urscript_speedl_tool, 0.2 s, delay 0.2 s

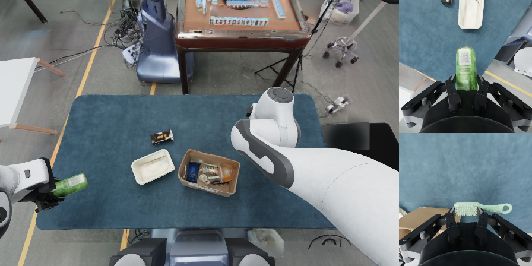R 216 722 257, -1 100 -8, 99 0 -15, 52. L -472 623 60, -3 100 4, 47 5 -88, 55. Camera 890, 1 92 40, 100 -1 0

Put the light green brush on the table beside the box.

speedl(in_tool([0.006, -0.005, 0.155, -0.01, 0.00, 0.00]), a=5) # right
rq_move(220) # right
speedl(in_tool([0.000, 0.000, 0.000, 0.00, 0.00, 0.00]), a=5) # left
rq_move(210) # left
